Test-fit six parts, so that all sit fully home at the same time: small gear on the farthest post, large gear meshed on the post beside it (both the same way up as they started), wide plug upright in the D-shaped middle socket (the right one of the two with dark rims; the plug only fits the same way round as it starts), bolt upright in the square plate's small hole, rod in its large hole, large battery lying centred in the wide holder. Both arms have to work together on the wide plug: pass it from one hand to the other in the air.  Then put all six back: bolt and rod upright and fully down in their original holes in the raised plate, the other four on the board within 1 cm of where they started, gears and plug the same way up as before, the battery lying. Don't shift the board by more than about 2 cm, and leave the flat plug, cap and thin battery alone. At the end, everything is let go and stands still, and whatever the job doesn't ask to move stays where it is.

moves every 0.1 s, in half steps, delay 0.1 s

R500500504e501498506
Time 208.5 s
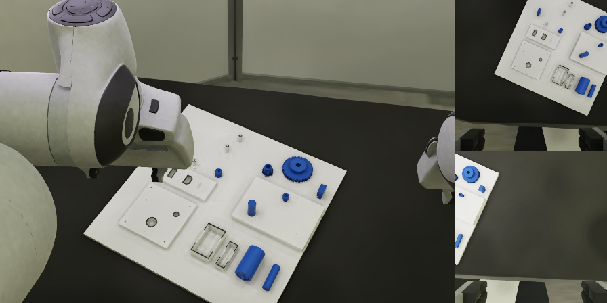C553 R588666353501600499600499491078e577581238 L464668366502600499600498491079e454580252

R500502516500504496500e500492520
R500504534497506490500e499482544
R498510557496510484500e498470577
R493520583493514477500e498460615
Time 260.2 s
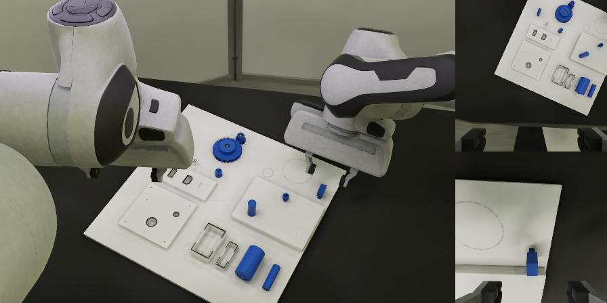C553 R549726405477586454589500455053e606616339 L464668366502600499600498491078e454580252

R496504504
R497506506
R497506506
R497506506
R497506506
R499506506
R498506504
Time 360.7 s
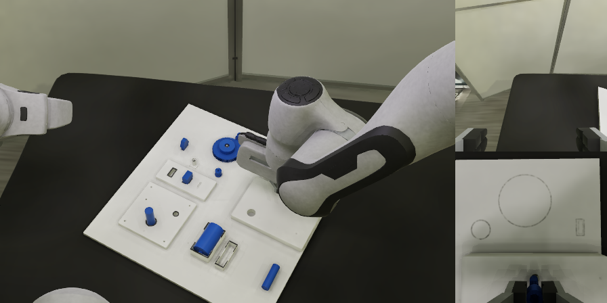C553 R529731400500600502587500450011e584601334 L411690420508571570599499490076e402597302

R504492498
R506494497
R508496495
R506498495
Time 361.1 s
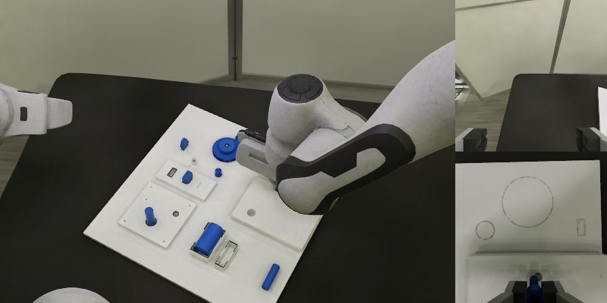C553 R529730400500600502586501450011e584601333 L411690420508571570599499490076e402597302

R505500493
R501500494
R502500496
hold
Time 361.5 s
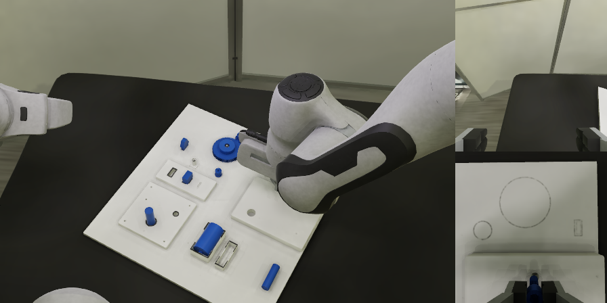C553 R529730400500600501587500450011e584601333 L411690420508571570599499490076e402597302

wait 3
R500504500
R500508500
R500510500
R500510502
R500510502
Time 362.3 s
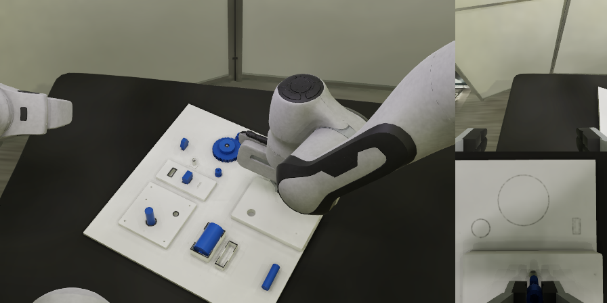C553 R530730399501600500587500450011e584601333 L411690420508571570599499490076e402597302

R498510504
R498510504
R498510504
R498510504
R498510504
R498508504
R496508504
R494506505
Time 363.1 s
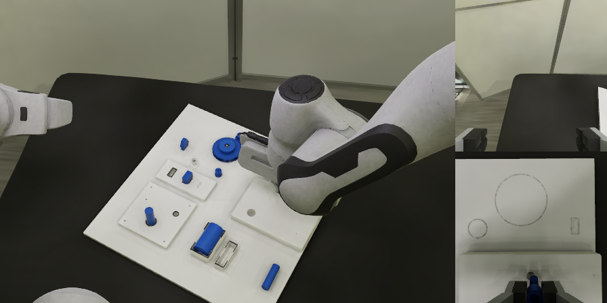C553 R530731399501600500587499450011e584601333 L411690420508571570599499490076e402597302

R494504505
R495502507
R497500508
R499500506
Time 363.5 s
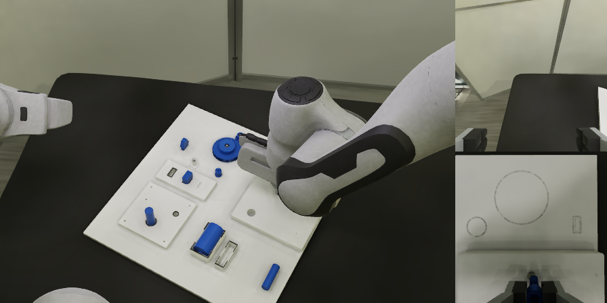C553 R530731399501600500587499450011e584601333 L411690420508571570599499490076e402597302

R498500504
hold
hold
hold
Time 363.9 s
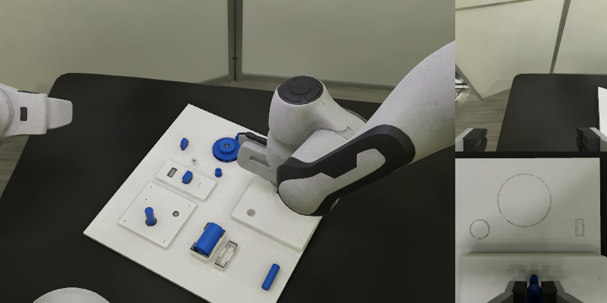C553 R530731400500600501587500450011e584602334 L411690420508571570599499490076e402597302

hold
R500502500
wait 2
R500502500
R500504500
hold
R500504500
R500506500
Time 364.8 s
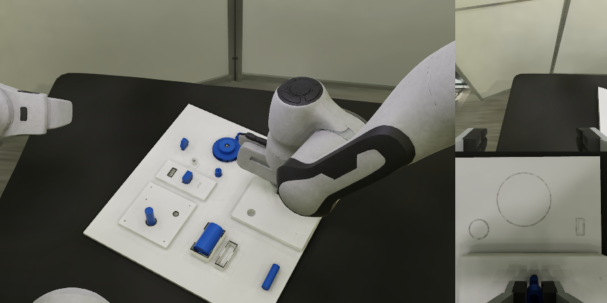C553 R530732400501600501587500450011e584602334 L411690420508571570599499490076e402597302

R500510500
R500508500
R500508500
hold
hold
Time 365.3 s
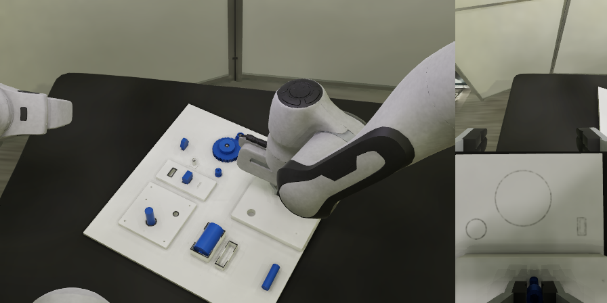C553 R530733399500600501587500450011e584602334 L411690420508571570599499490076e402597302

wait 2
R500502500
R500508500
R500512500
R500516500
R500512500
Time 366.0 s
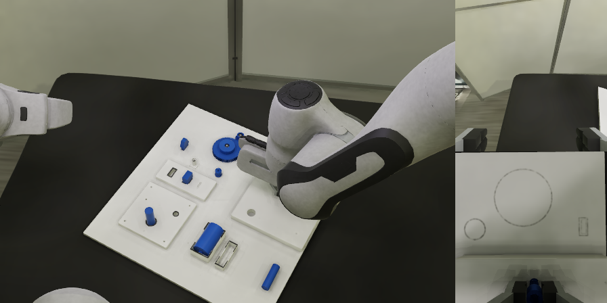C553 R530734400501600501587500450011e584603335 L411690420508571570599499490076e402597302

R500508500
R500504500
hold
R500502500502500500514
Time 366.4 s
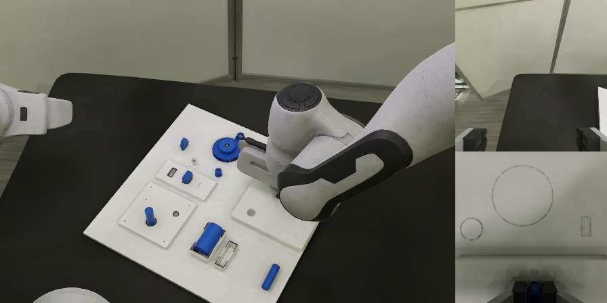C553 R530735399501600501587500450011e584604336 L411690420508571570599499490076e402597302

R500502500502500500514
R500502500502500500514
hold
hold
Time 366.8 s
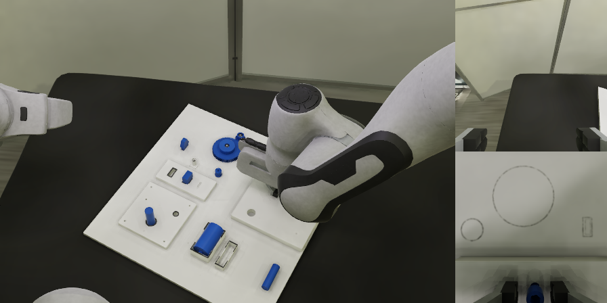C553 R529735400501600502587500450026e583604336 L411690420508571570599499490076e402597302

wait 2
R500480498
R502460498
R500438498
R500416496
R476416486
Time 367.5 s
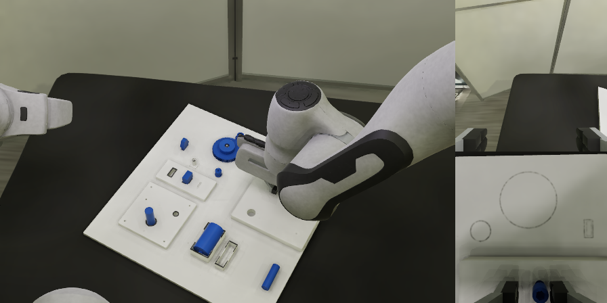C553 R528732401500600503587502450025e583603335 L411690420508571570599499490076e402597302

R455424475494500499500
R450442467492498497500
R436462463492498497500
R428478466491500495500
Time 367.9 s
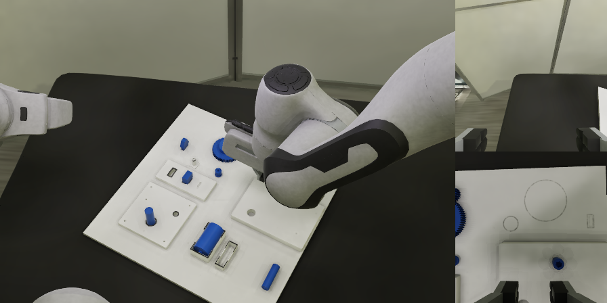C553 R521723401498600504587504450026e582599331 L411690420508571570599499490076e402597302

R420486468493500495500
R412490471491502495505
R407492476492502497505
R409496480492502497505
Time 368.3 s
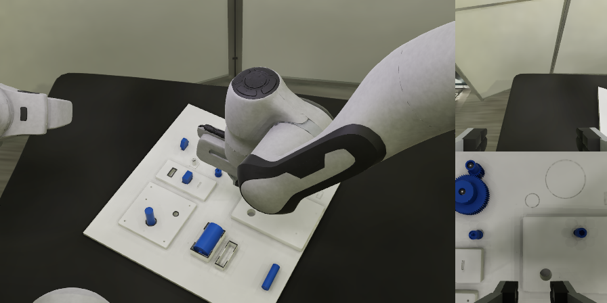C553 R509721396499600504587503451027e577599331 L411690420508571570599499490076e402597302

R408498482492502497500
R406500482492502497500
R408500484492502499500
R406500484492502499506
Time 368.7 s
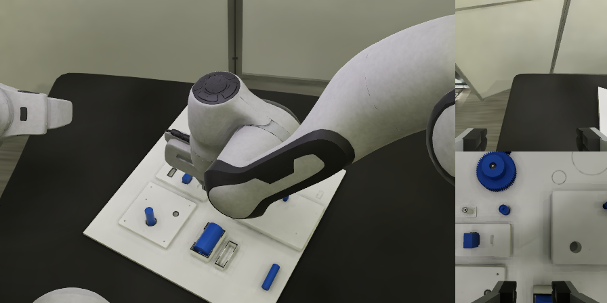C553 R495721393499600504587503451029e570601332 L411690420508571570599499490076e402597302

R406500484492502497506
R408500484492502497500
R406502484492502497500
R406502486492502497500
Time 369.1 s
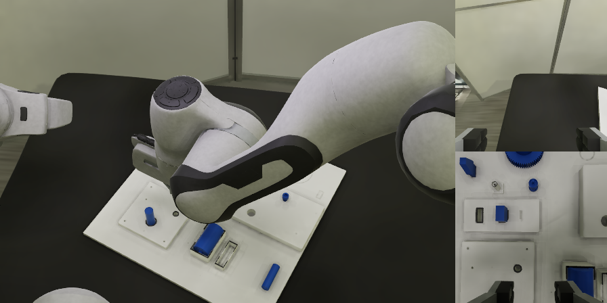C553 R481721391499600504587503451033e563605334 L411690420508571570599499490076e402597302

R412502487492502497500
R435502493492504497500
R455516497492504497500
R472528499494502497500
